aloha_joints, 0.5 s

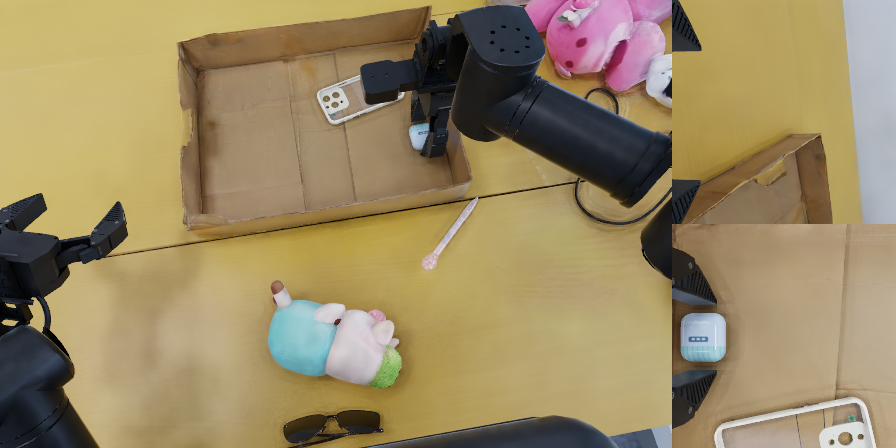R joints -64 -33 73 -77 16 42 82, 557 -201 23, 1 -1 -100, 100 1 1, 64. L joints 0 10 21 -133 -27 67 -62, 480 331 126, 78 -24 -58, -28 -96 1, 108. Camera 154 25 769, 33 -6 -94, -17 -99 0
[0.008, 0.166, 0.372, -2.330, -0.465, 1.172, -1.080, 1.00, -1.116, -0.579, 1.271, -1.337, 0.274, 0.732, 1.435, 0.60]

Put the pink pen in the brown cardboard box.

[0.008, 0.166, 0.372, -2.330, -0.465, 1.172, -1.080, 1.00, -1.177, -0.720, 1.272, -1.632, 0.289, 0.781, 1.580, 0.58]
